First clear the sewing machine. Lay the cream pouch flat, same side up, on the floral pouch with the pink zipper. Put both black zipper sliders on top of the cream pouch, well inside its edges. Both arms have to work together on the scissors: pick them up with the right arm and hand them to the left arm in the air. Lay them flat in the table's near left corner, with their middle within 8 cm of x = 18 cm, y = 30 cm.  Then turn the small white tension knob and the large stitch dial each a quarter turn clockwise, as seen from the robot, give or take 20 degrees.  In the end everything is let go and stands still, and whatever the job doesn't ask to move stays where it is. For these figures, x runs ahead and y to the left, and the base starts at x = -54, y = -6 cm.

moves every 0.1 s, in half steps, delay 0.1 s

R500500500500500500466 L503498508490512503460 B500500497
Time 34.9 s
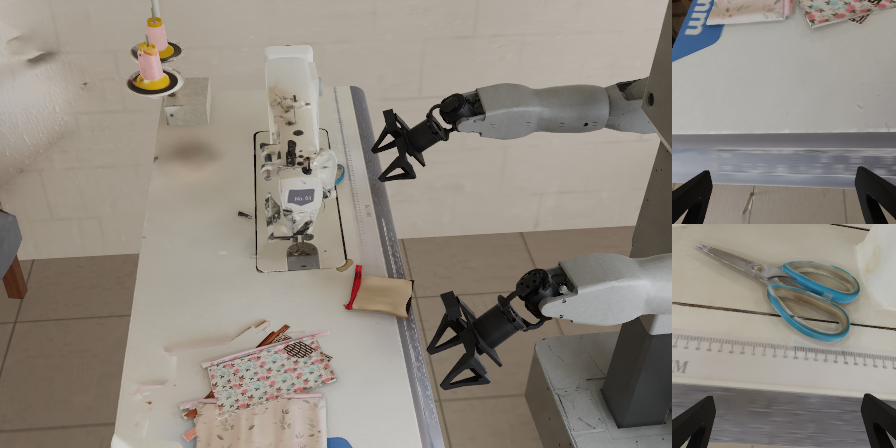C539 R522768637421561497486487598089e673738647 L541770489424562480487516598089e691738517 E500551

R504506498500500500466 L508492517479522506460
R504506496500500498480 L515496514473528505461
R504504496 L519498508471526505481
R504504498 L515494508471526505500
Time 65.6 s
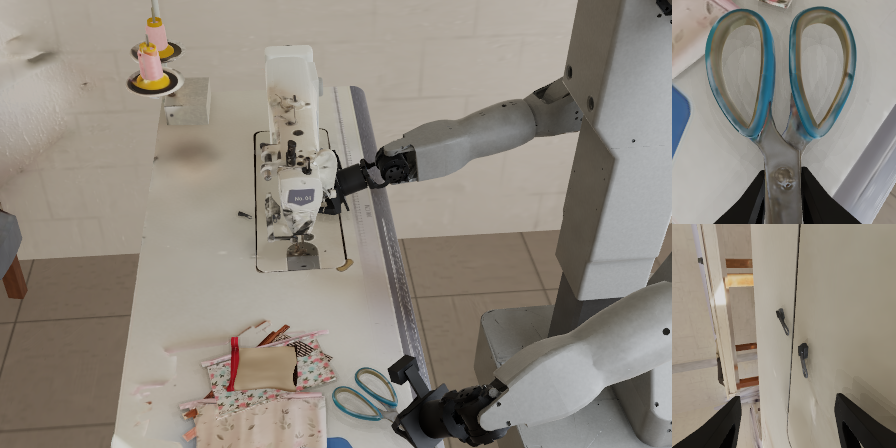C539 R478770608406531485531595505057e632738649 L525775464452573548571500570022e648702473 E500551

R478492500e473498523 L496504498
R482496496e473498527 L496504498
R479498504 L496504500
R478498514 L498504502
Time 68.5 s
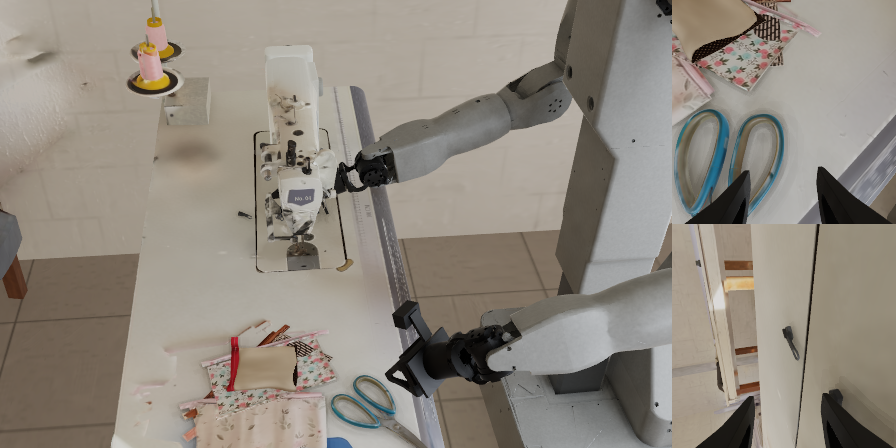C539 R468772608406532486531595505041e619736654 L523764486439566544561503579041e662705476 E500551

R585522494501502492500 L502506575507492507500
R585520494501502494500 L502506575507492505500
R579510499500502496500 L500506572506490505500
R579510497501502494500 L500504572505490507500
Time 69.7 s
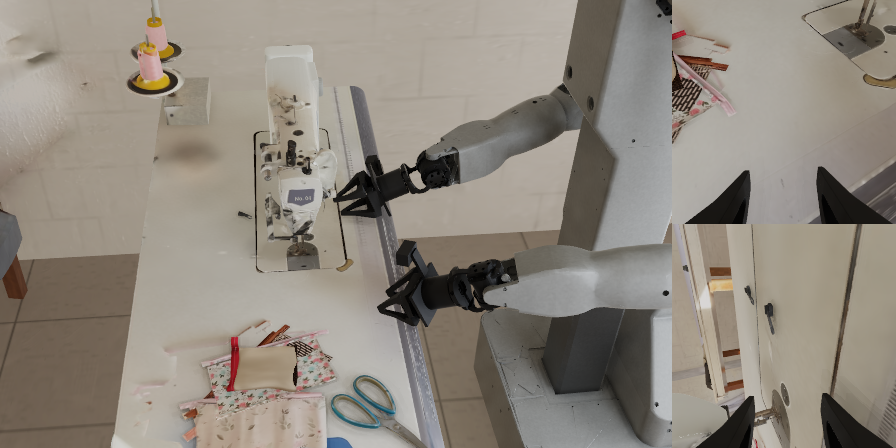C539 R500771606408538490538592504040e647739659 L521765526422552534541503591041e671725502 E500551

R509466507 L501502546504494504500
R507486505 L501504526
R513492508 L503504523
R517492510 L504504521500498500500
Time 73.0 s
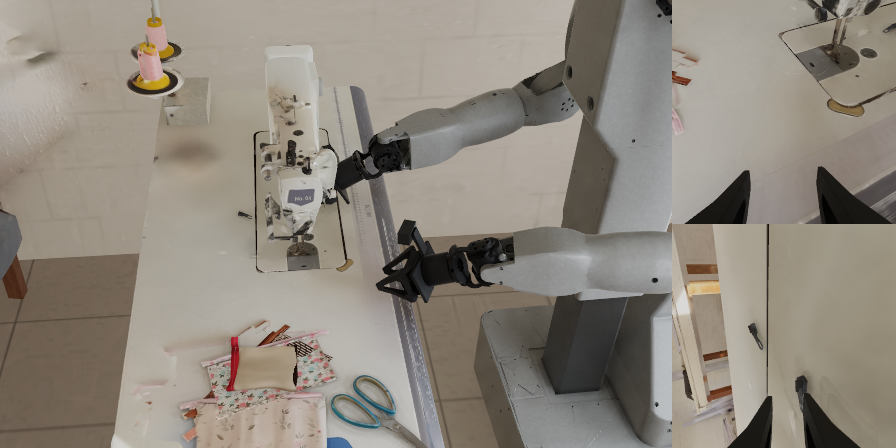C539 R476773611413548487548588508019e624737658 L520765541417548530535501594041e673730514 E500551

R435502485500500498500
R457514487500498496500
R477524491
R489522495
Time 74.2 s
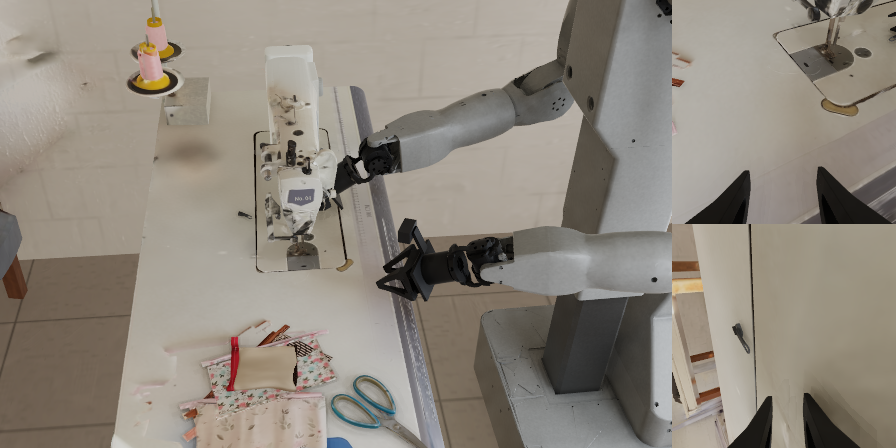C539 R474776609416553487552585509019e620736657 L520766542418547532537501593041e673730514 E500551

R567516514501500492500 L482492534498526502500
R567516512501500492500 L481490528498524502500
R567514510503500490500 L482492532498524502500
R569516510503500490500 L485496541498526502500
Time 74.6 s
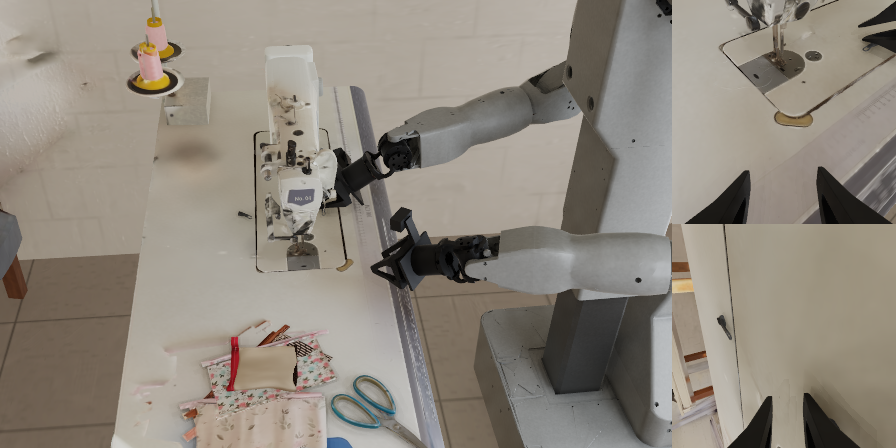C539 R487777612418556487555583509019e631738662 L519766554427547549556500583041e666729509 E500551

R569514510501500490500e559504509 L486496539498526502500
R557516511501500492500e550502504 L484494536500526502500
R543516507499500494500 L482492534500524504500
R524502501 L482494536498524502500
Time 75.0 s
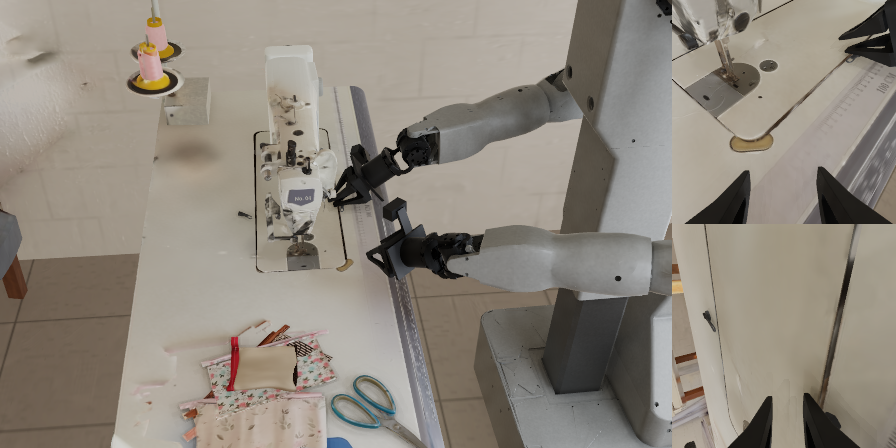C539 R497777615420559488558581510019e640739664 L518767564437547562571500571041e657728507 E500551

R512490499 L484494538498526502500
R507472507 L482492534500524502500
R506460517500500504500 L481492526500520502500
R504464517499498506500 L486494519500516502500
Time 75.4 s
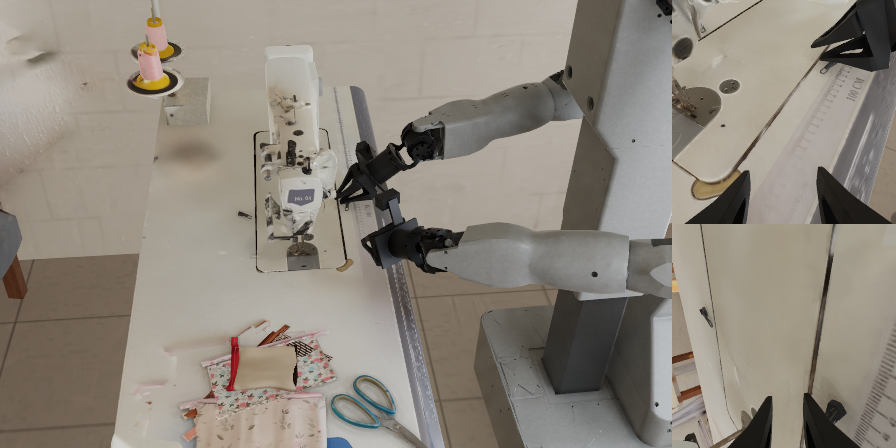C539 R500773615421561488560580509019e643739666 L516767573449547572582500557041e649728506 E500551

R508480519500500504500 L488494517500512502500
R510488519500500504500e521500506 L491496511500510502500
R510488515 L493496511500508502500
R511492511500500504500 L493494511500506502500
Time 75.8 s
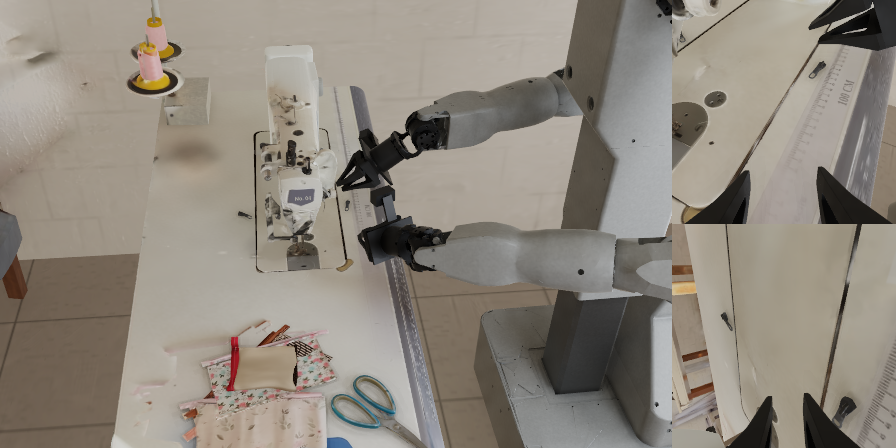C539 R502769620420558488558581509019e645739668 L515767576455547576586501550041e644727506 E500551

R507490509 L495494511500506500500
R505490511 L495496511500506500500
R505492511500498504500 L493496509500506502500
R503490510 L495496507500506502500
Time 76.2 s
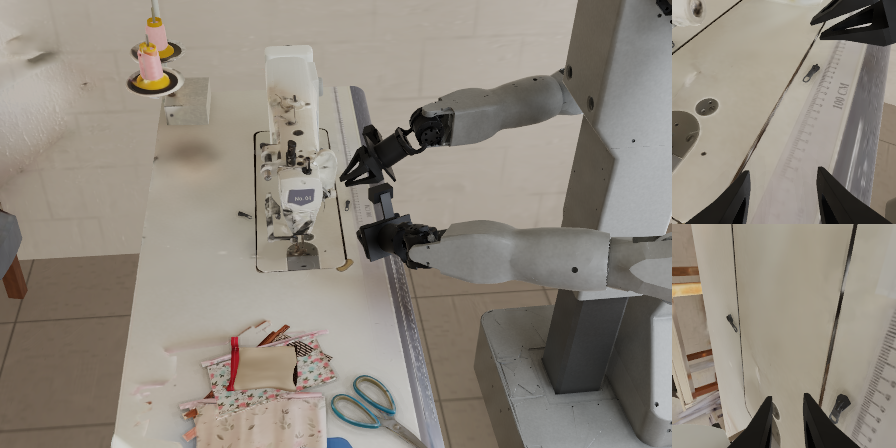C539 R503767621419557488556582509019e648739669 L515767578458547577588501547041e641727506 E500551

R503496506 L495496506
L496494502
L496496500
L498496500
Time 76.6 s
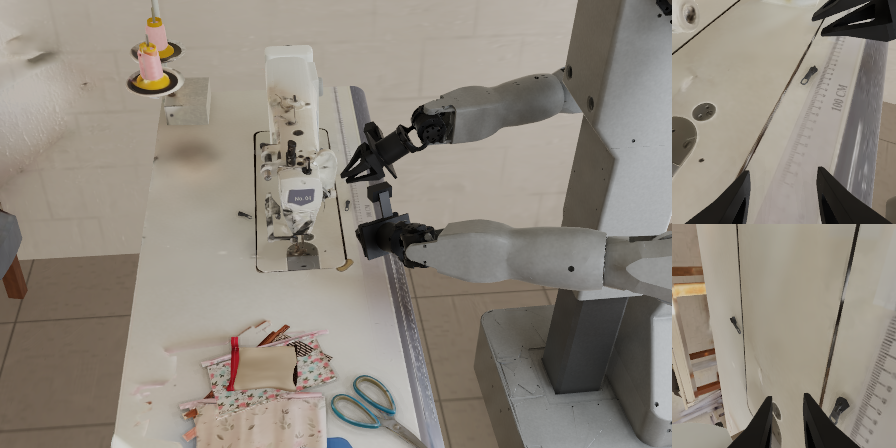C539 R504767623418556487555583510019e649739671 L514767579459547578589502545041e640727507 E500551

L498496500
L498496500
L498496500
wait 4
R498498514499500506523 L503500527500504500500
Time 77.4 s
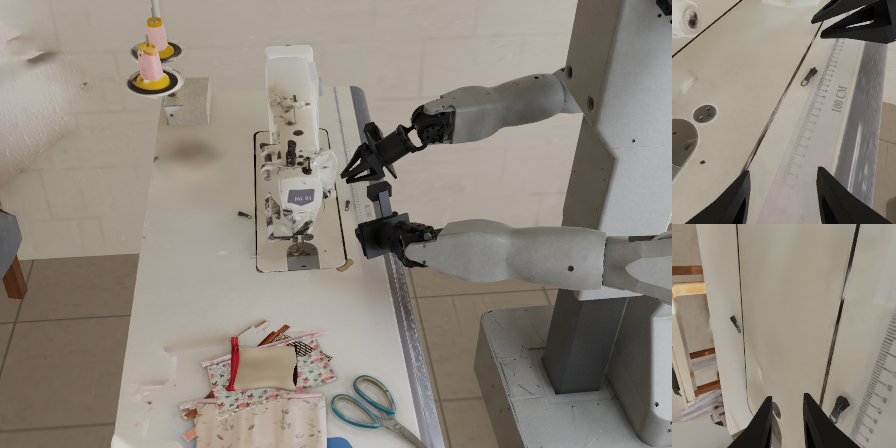C539 R504766622418556487555583509019e649739671 L514767579459547578589502545041e640727507 E500551

R497498526497500510523 L506500555500510500500
R500504538499502510512 L508498573502512500500
R502508536499500508500 L507496577502512500500
R503508530499500508500 L504498571500512500500
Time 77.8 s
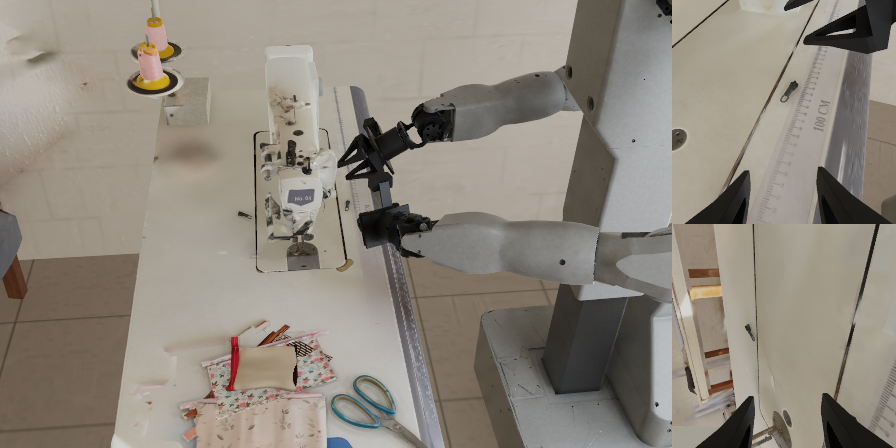C539 R502765627414550487549587508041e650738673 L516767587464547580592502540041e638728509 E500551

R502508534499500510500 L500498566500510500500
R502508534499500510500 L494496568500510500500
R502510534501500508500 L494498570500512500500
R500508534501500508500 L486498569502512500500
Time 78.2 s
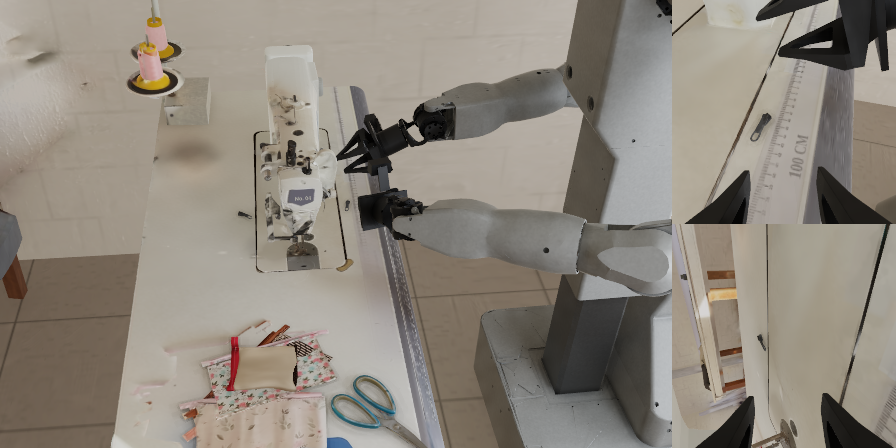C539 R502765634410542486541591507041e654738677 L516767603472547583595502531041e632729516 E500551

R500506534499500510500 L476496566502512500500
R501508522e512498499 L461494556500512500500
R505512509e507500493 L448492550500512502500
R504508496 L448506536500508502500
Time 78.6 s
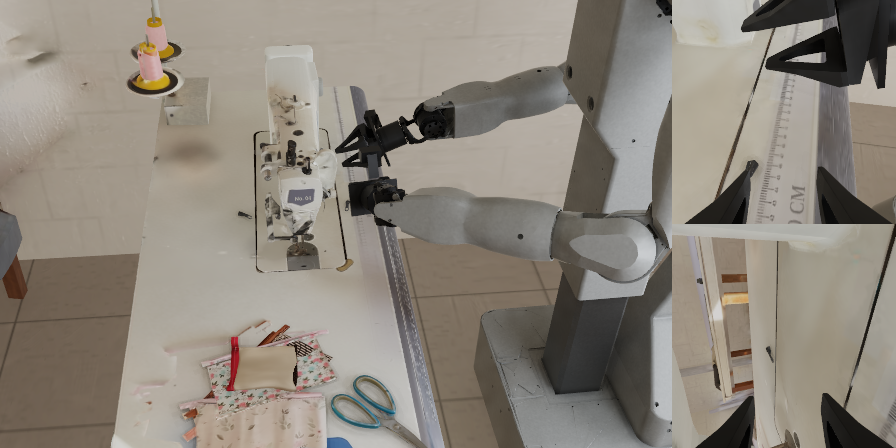C539 R501765640408536486536593506041e655737679 L512768615480547586597501522041e622729524 E500551

R503504492 L457518527500506502500
R502504496 L478518516
L497526508
L504530502
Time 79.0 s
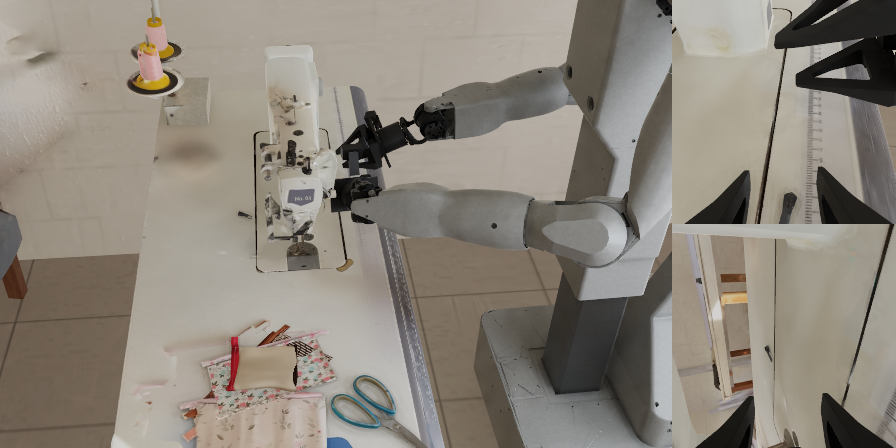C539 R501765639408536486536593506041e656737678 L505770619482547586598502519041e613727530 E500551

L502530500
L502526502
L502518504
L504518504
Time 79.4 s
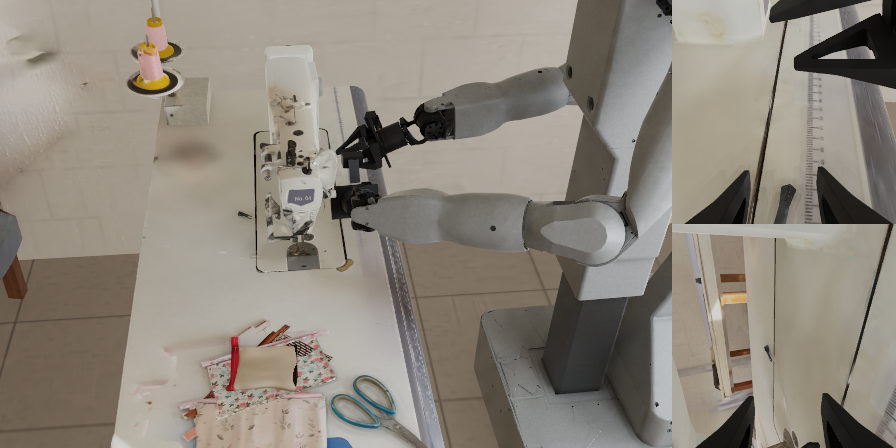C539 R502765639408536486536593506041e656737678 L505775619483547586598502519041e613727531 E500551

L504518504
L502518504
L502518504
L502512502
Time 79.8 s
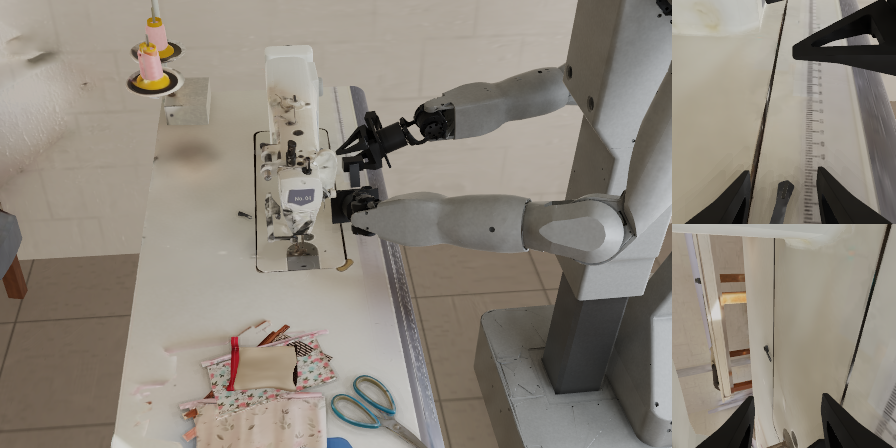C539 R502765639408537486536593506041e656737678 L505778619483547587598502518041e613727532 E500551

L502508502
L502508502
L502508502
L502508502
L502508502
L502508500
L502506500
L502506500
L502506500
L502504500500500498460
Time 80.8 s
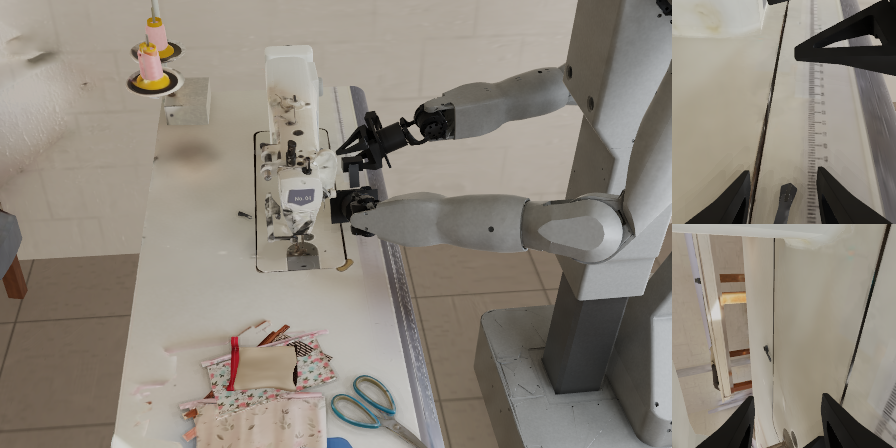C539 R502765639408537486536593506041e656737678 L505778619483546587598502518041e612727533 E500551

L502504500500500498460
L510504501500502498474
L508506501500502498492
L506504501500502498492
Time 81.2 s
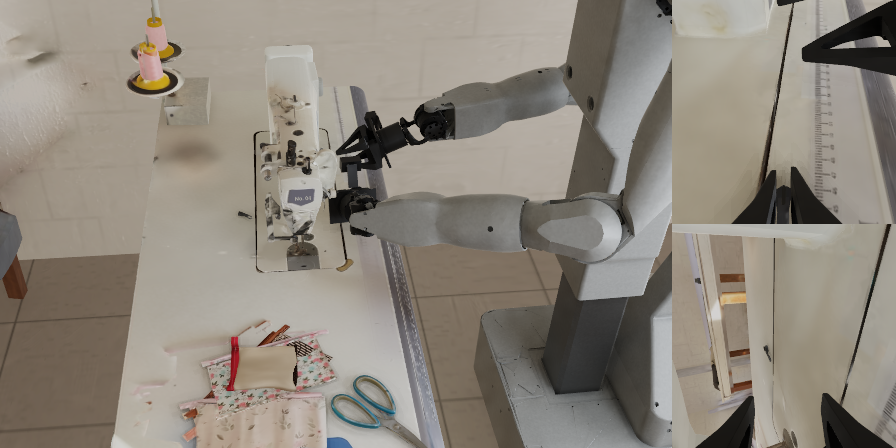C539 R502765639408537486536593506041e656737678 L504778619481546587598503520009e612727533 E500551

L506504501500502498492
L506504501
L506504501
L506504501
L504504500
L504480500
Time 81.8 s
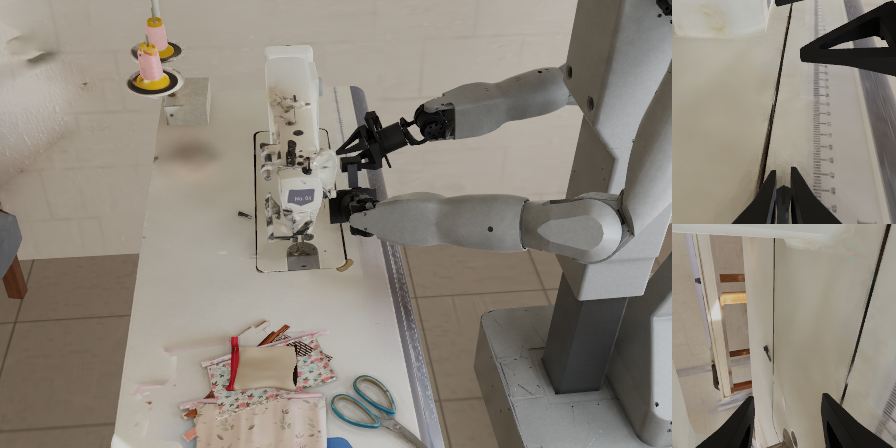C539 R502765639408537486536593506041e656737678 L504778619482546587598502519009e612727533 E500551

L504458500
L500444498
L487432492501496506492
L483452490501496506492
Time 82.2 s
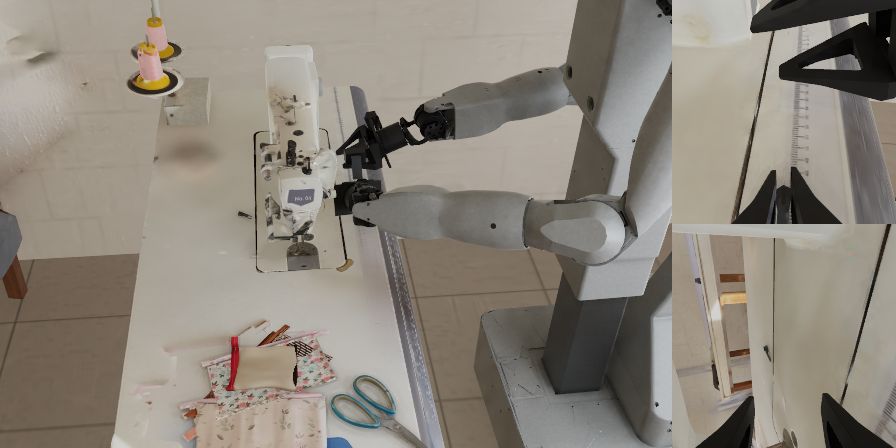C539 R502765639408537486536593506041e656737678 L507774621486548587599499517009e613727532 E500551

L483472490504496504492
L485486492
L487488492
L487486492
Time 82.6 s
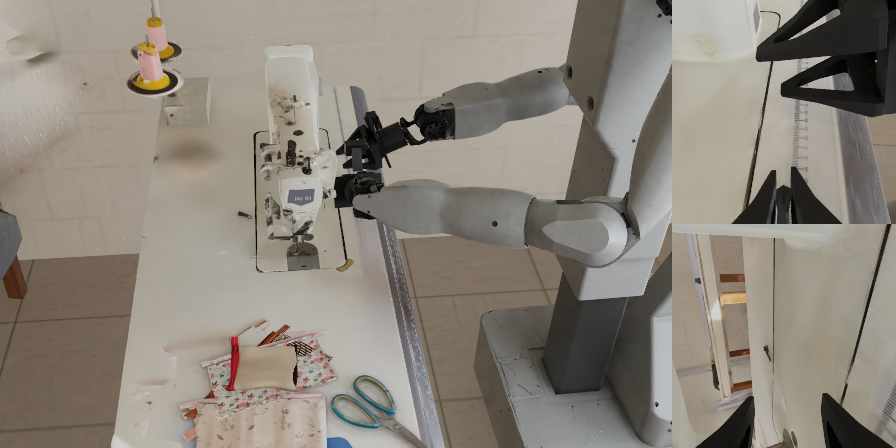C539 R502765639408537486536593506041e656737678 L507769621485548587599501517009e613727530 E500551

L487486494
L487490492
L491492495
L494494499
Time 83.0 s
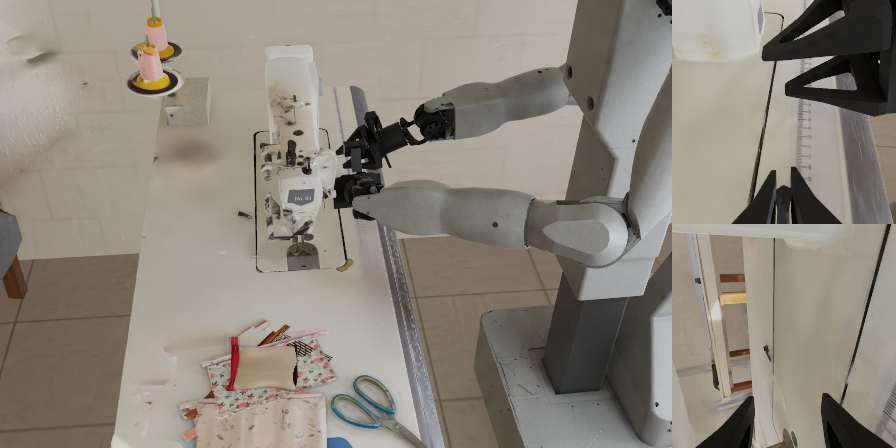C539 R502765639408537486536593506041e656737678 L506769620484547587598501518009e614727530 E500551

L496496500
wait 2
L517500478500492500492
L535500456500484500492
L549508437498480498492
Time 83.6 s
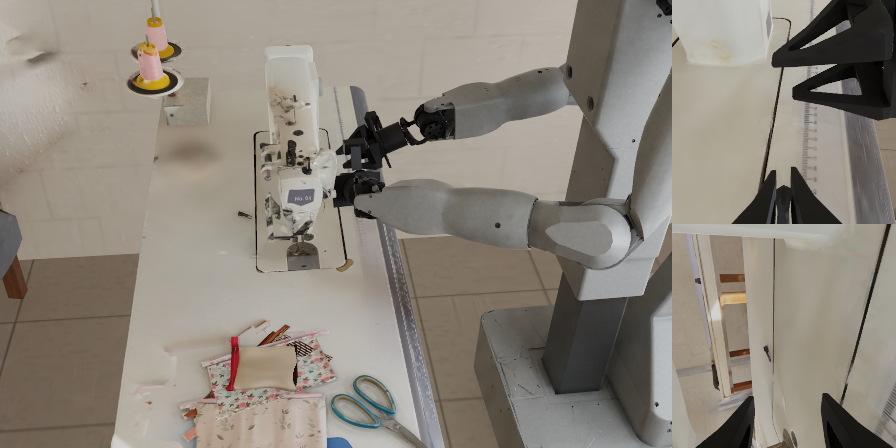C539 R502765639408537486536593506041e656737678 L506766618479546587598503522009e616728528 E500551

L554522432496482496492
L540518430498480496492
L522510430500478498492
R490502481500500502500 L508506430500480500492
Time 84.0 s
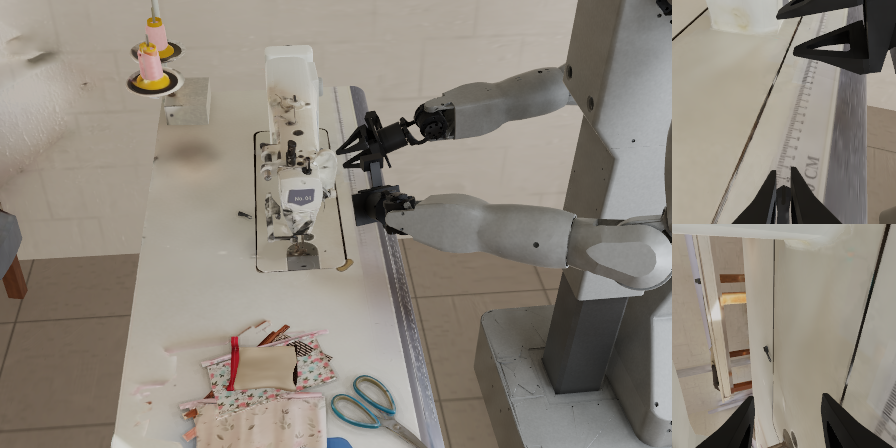C539 R502765639408537486536593506041e655737677 L513768604467547582593502537009e631730519 E500551

R482504460500502504500 L502506432500480498492
R476506445497502506500 L492506431500480498492
R468492444497502510500 L487508434498480498492
R467492450499502510500 L481508437498482498492
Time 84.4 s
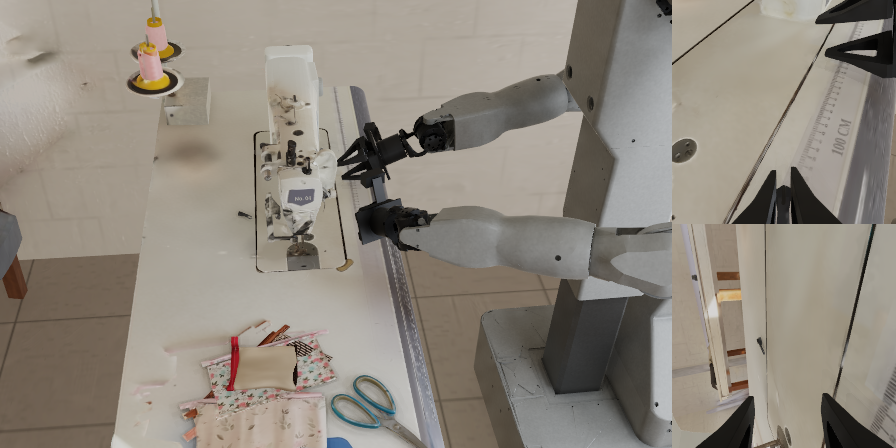C539 R500768632408536486535593506041e653738673 L510768589455547576586502550009e638730515 E500551

R469496452499502508500 L477504439500482498492
R469498450497502506500 L473504439500482498492
R470496448497502508500 L473504437500482498492
R463494454499502508500e467502454 L475508437500482498492
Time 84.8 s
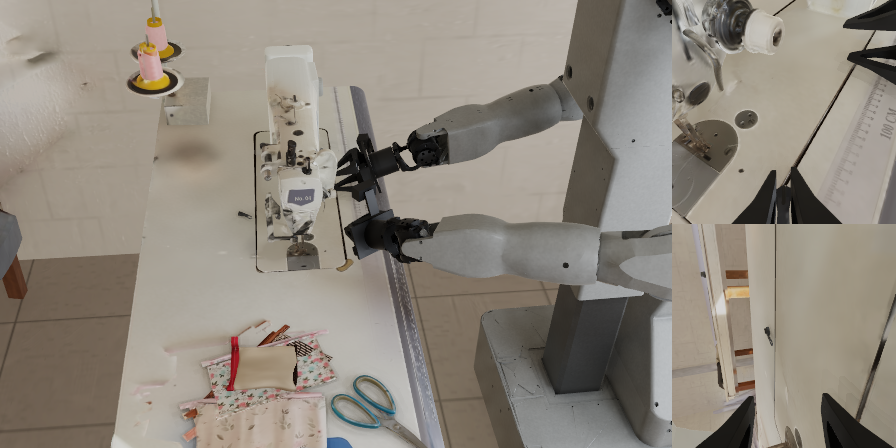C539 R495769622406531487531595505041e648739665 L504766577445546570579502561009e639730513 E500551

R459496457499502506500 L473508437498482498492
R452496464497502506500 L473508439498482498492
R445492472497500506500 L473506439500482500492
R442492479 L471504438500482500492
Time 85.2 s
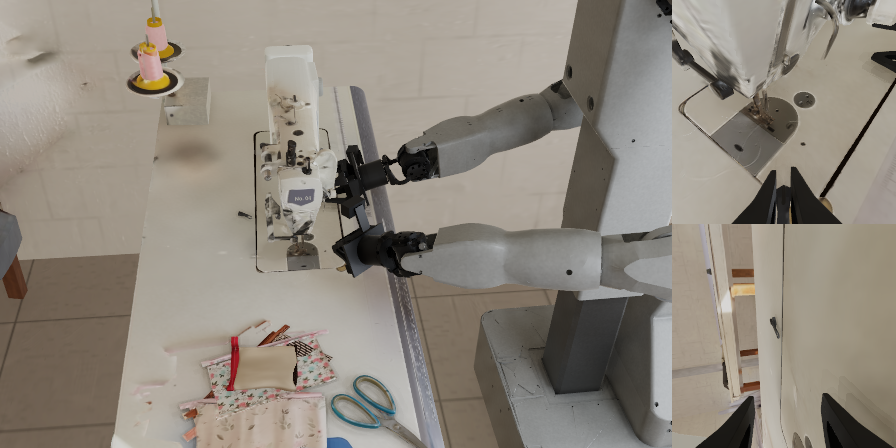C539 R488770615405528488528596504041e641739658 L498767563436547561570502571009e639729512 E500551

R439490487 L472506441500482498492
R437488489 L472506443500482498492
R437488491 L469504440500482498492
R437488491e436490497 L468502442502482498492
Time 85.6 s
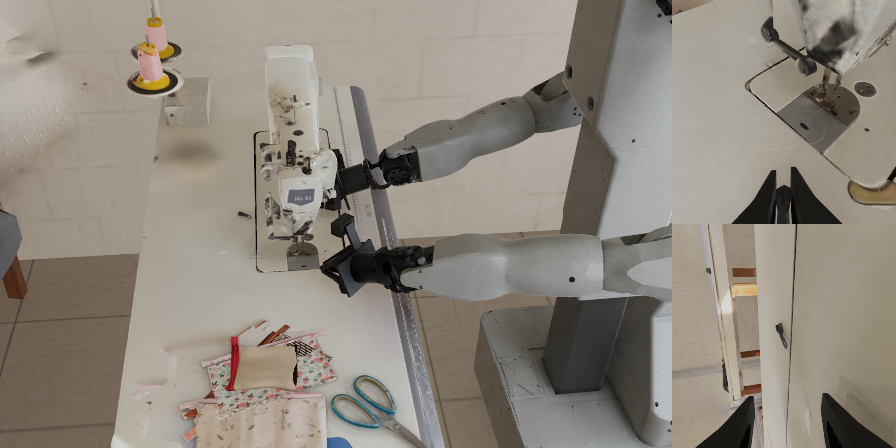C539 R477771612405528488528596504041e631738654 L492768549429547552560502580009e638729512 E500551

R439490491e436488499 L464498444502482500492
R438490493 L464498444500482500492
R436490501 L466500444500482500492
R436490497 L466500444502482500492
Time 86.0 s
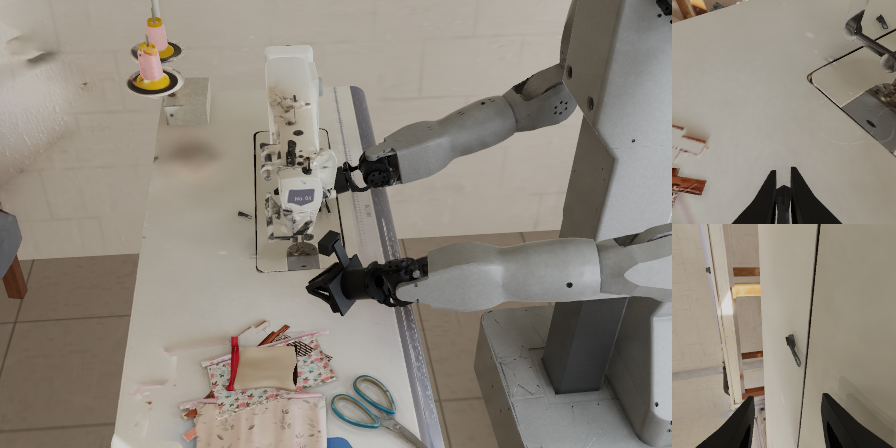C539 R468771610405528488528596504041e621736653 L486768538423547543550502587009e636729512 E500551

R437488491500500504500 L466500444502482500492
R439486487 L466500444500482498492
R439488489 L466498446500482500492
R439488491e434472493 L464496444502482500492
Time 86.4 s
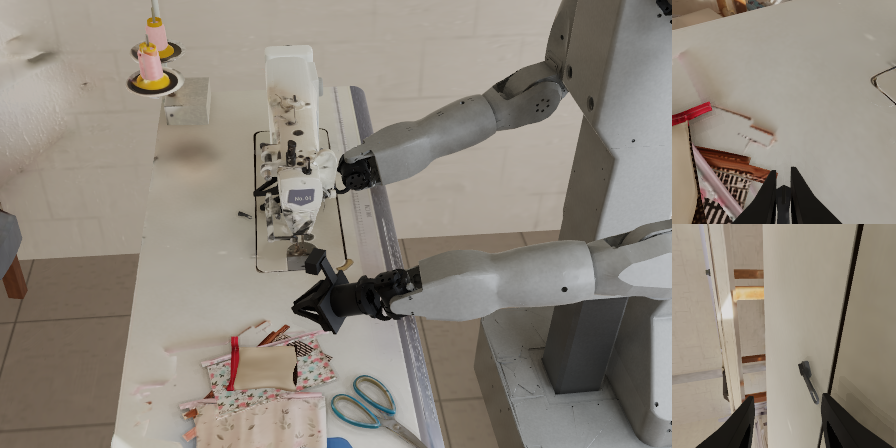C539 R456772609405527488527596505041e608732649 L479768523418548531536503593009e632728513 E500551

R436488493e432470492 L464498444502482500492
R446486494 L464498444502482500492
R456486501 L464498444502482500492
R474494499 L464498446502482500492
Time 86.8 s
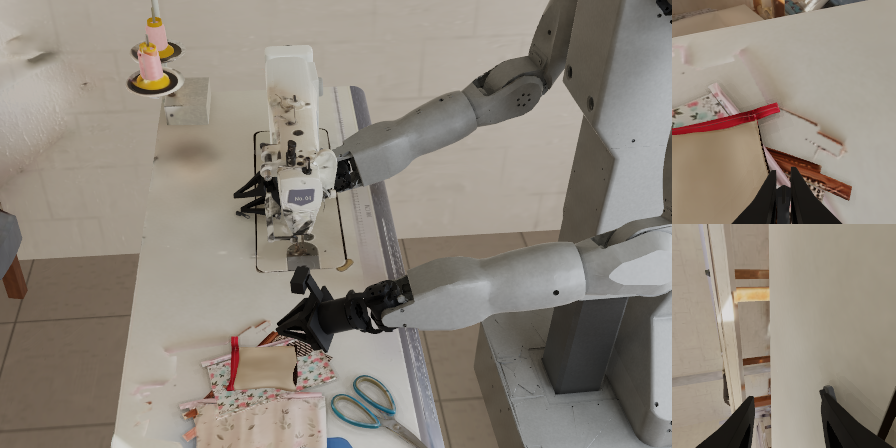C539 R445771608404527488527596504041e598727647 L473768509414547519523502597009e626727514 E500551

R486504496498500500500 L465498452500484500492
R492502495 L475496473500492500492
R496506498500500498500e487494511 L478504483502494500492
R496510500500500496500e486496515 L478514483502494500492e472496519
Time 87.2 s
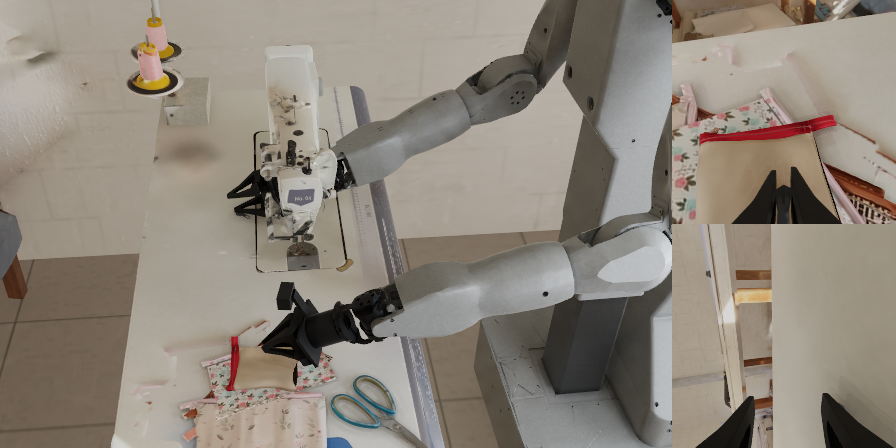C539 R443772607404527488526596504041e594725646 L467768499413547511514502599009e620725515 E500551

R495514506 L479518486500494500492
R494512513 L484512498
R497512510500502496500 L487512505
R499514506 L489514507
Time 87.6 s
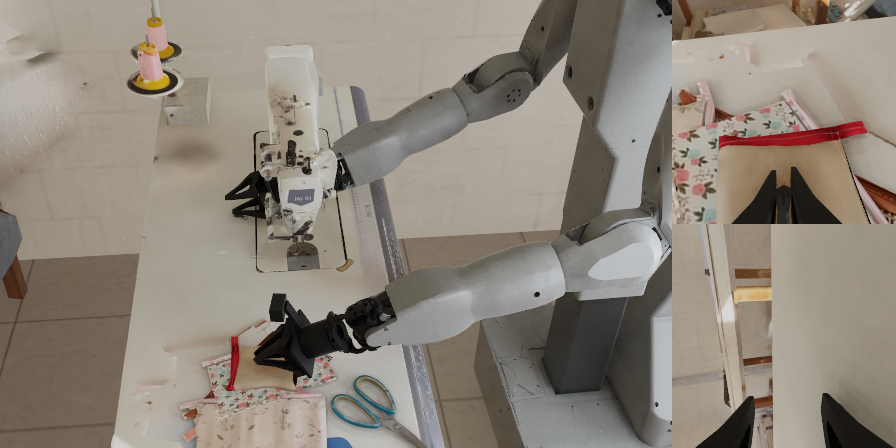C539 R442772606405527488527596504041e592724647 L464770495412547508510502600009e616724517 E500551

R501516506 L493516509
R503518506501500494500 L493516511
R503520506501500492500e492498513 L490516513502500500492
R503522506501500492500e492498513 L491514511
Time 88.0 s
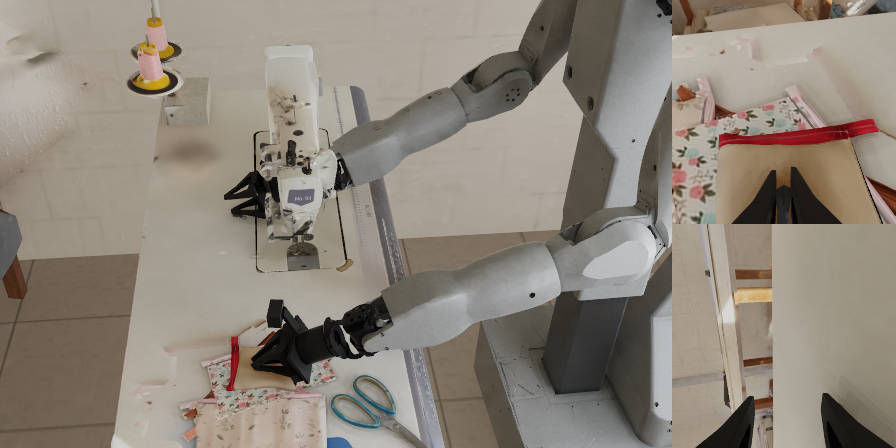C539 R441772606404527488527596504041e592724647 L463773494412547507509502600009e614723518 E500551

R503522508501500494500 L492508513
R505522511501502494500 L497504512
R505522509501502494500 L499504510
R505522509501502494500 L499506510
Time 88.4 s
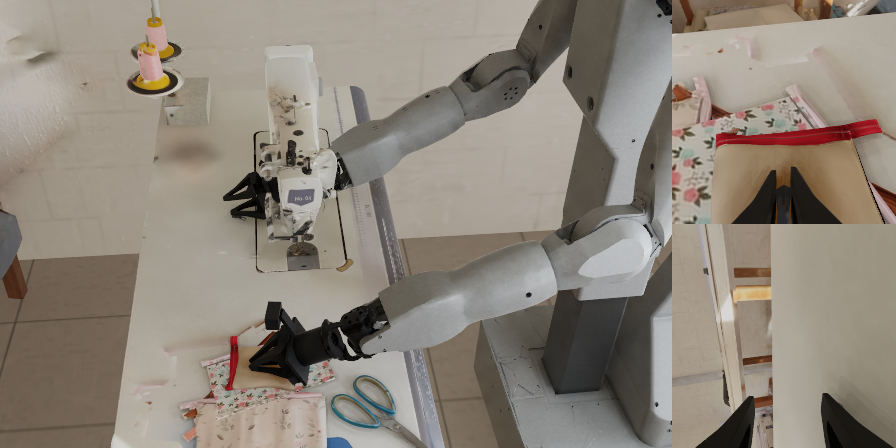C539 R441772606405527487527596504041e591723648 L462774495412546507509502600009e612723519 E500551

R507522509501502494500 L499504510
R507522509501502494500 L499504510
R507520509 L499504508
R507520507 L499504506
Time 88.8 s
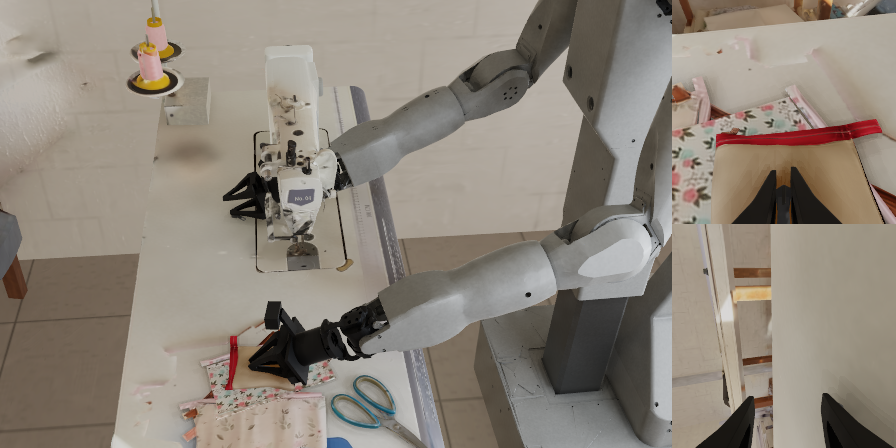C539 R441772606405528487527596504041e590723647 L462774495412546507509502600009e612723519 E500551

R507520507 L502504504
R507520507
R507520507
R507518507
R519520508501500492500 L502484500500500498534
R531522512501500488500 L504468498500500498534
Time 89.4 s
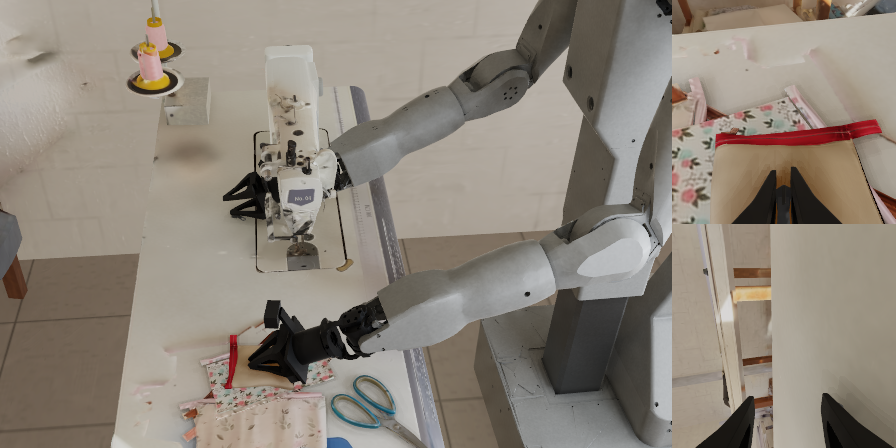C539 R441772606405528487528596504041e591724648 L462774496412547507509501600012e613723519 E500551

R543524513501500488500 L521454496498500500526
R547526513504502486500 L537444494498500502507
R551526512504500482500 L548460505500504502500
R555528508502500482500 L552482524500508502500
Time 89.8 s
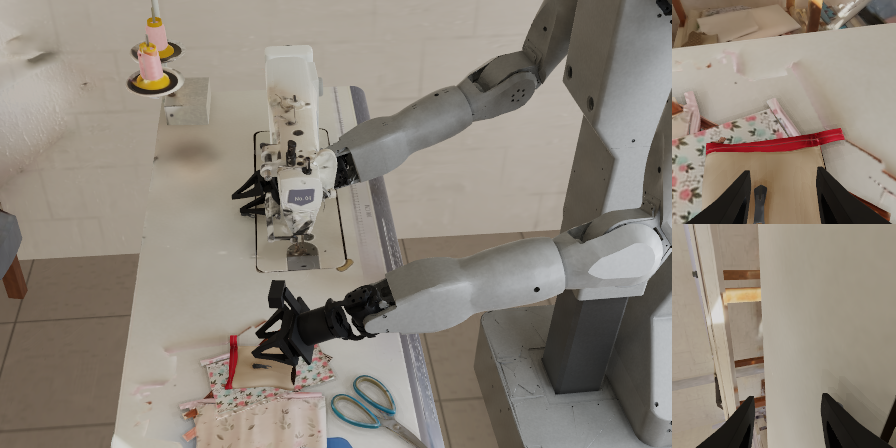C539 R447772607407534488534594504040e596727651 L465765500412547509511501599041e618725518 E500551

R559528511502500484500 L547498546500512500500
R563530511504500482500 L546506554500512500500
R567530512504500482500 L542506557500512500500
R569530512502500480500 L540502557500514500500
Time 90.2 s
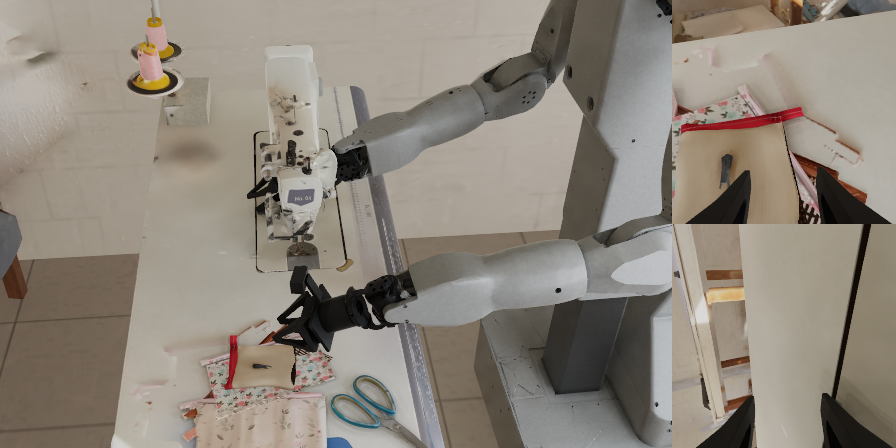C539 R456772608410542489541591505040e604731656 L474765508413547515518501598041e628728516 E500551

R573532512502500482500 L540502557500514500500
R575532512504498484500 L540502553500512502500
R577532513504498484500 L541502551498512502500
R577532513502500484500 L542504553498514500500
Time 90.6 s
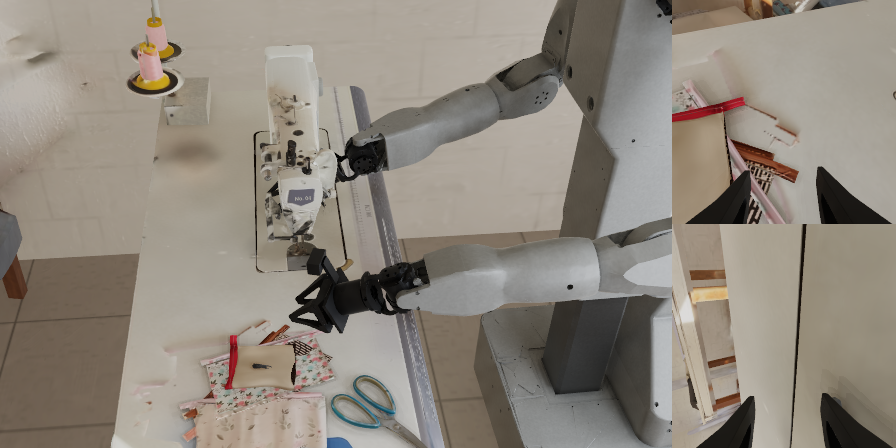C539 R466772610413548489548588506040e612734661 L481765521415547524527501596041e635730517 E500551

R577532513502500486500 L540502553500514500500
R577532511503500488500 L539500551500512502500
R579532511503500490500e567514512 L541502551500512502500
R579530509501500490500e569512510 L542504555500514500500
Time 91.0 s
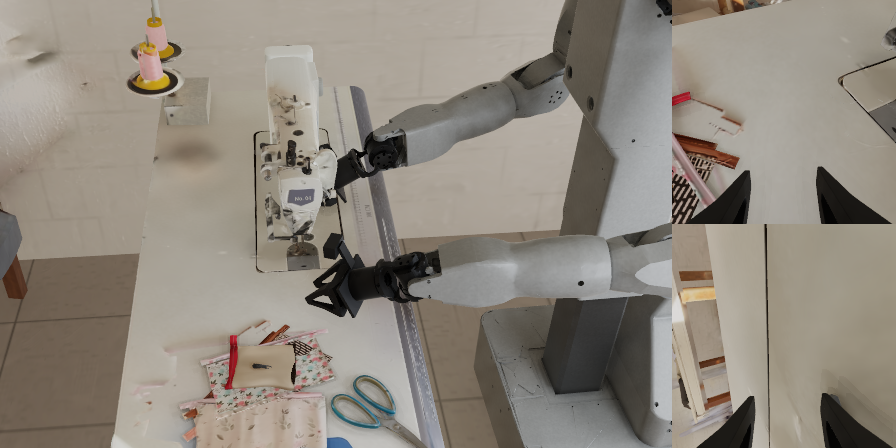C539 R478772612415551490551586507040e621736665 L488766533418547532536501593041e642732517 E500551

R582532505499498490500 L540504555498514500500
R582532503501498490500 L538502553498512502500
R579532509501500490500 L538500553500512502500
R579532511501500490500 L540502553500514500500
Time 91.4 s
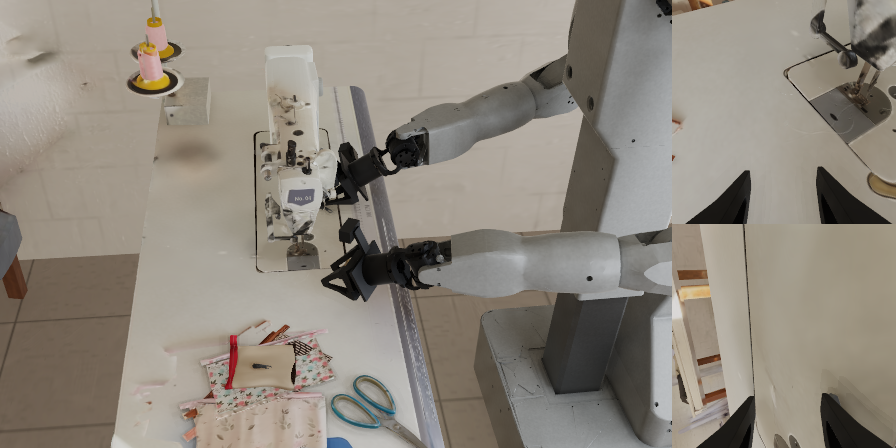C539 R489772613415552490551586506040e632738668 L496767546421547539545501589041e647732518 E500551

R558532506501498490500 L540502555500514500500
R536532504501498490500e526502501 L539500551500514502500
R520512502501500490500e513500495 L538500553500514502500
R518494502501500490500 L538502553498512502500
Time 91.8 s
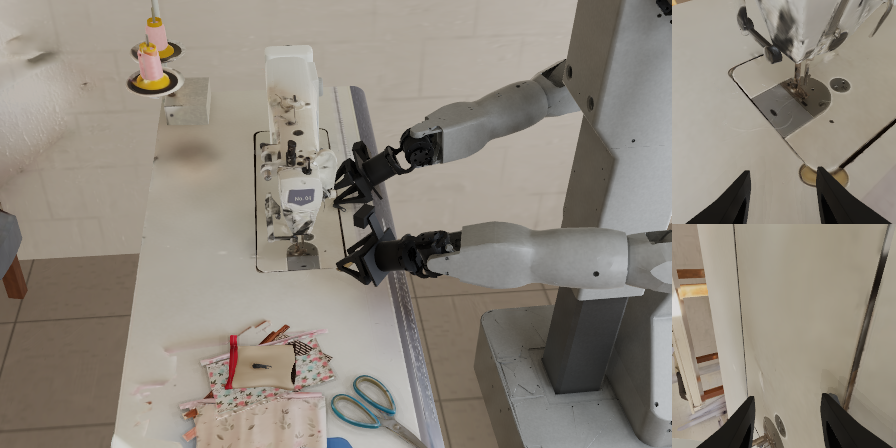C539 R496772614415552490552585507040e638739670 L503767558425547547554501584041e652733518 E500551

R514496500501500492500 L523500529500506500500
R511486509500500500500 L521500525500506500500
R510474515499500506500 L521498529500508502500
R508468519499500508500 L523498531500508502500
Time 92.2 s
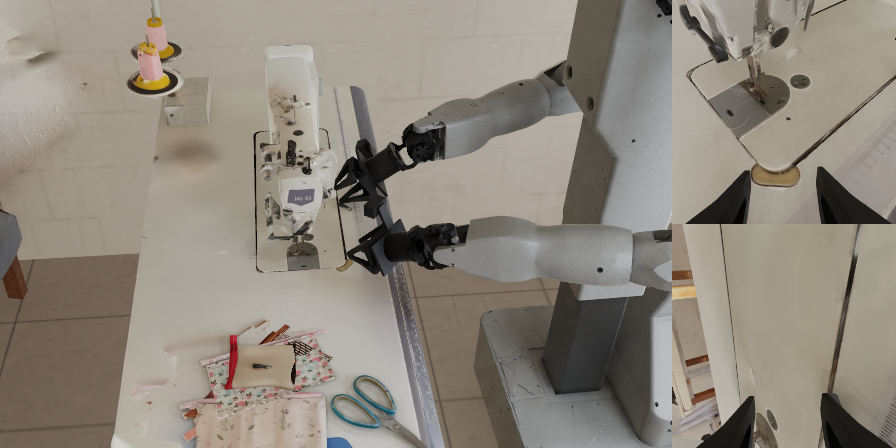C539 R499772615418557490556582507040e640739671 L509768566428547551558501581041e654733518 E500551

R501472512499500508500 L518500520
R497472512499500508500 L513500512500504500500
R501472512499498510500 L511498511
R502472514499498510500 L511496513500504502500
